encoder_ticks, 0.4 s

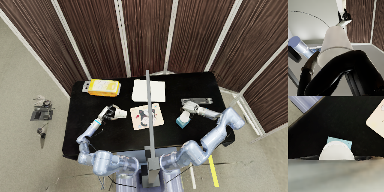R joints 42 -51 -8 -82 -115 53 24, 358 -314 164, -25 23 -94, 69 73 -1, 55, tips -19 88 126, -34 132 142, -31 78 86, -48 80 77, -59 83 58. L joints -15 -112 -90 -33 22 -70 60, 391 212 194, -18 -97 13, 98 -16 15, 66, tips 10 87 126, 27 145 142, 27 83 82, 38 88 64, 54 84 56. Camera -151 17 1374, 50 -1 -87, -7 -100 -2
2523,1462,1963,1118,734,2651,2318,55,-19,88,126,-34,132,142,-31,78,86,-48,80,77,-59,83,58,1877,770,1029,1674,2303,1251,2734,66,10,87,126,27,145,142,27,83,82,38,88,64,54,84,56

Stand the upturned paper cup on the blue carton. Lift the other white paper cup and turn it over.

2523,1462,1963,1119,734,2651,2318,52,-19,88,126,-34,132,142,-31,78,86,-48,80,77,-59,83,58,1857,731,1013,1729,2261,1233,2671,63,10,86,126,27,146,142,27,83,82,38,88,64,54,84,56
